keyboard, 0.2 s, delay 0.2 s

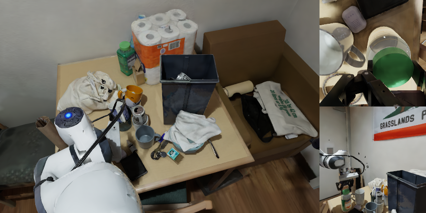R -231 766 268, -2 100 1, 16 2 -99, 60. Camera 919, 0 82 57, 100 0 0

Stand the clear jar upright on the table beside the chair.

> f1 q15 x39
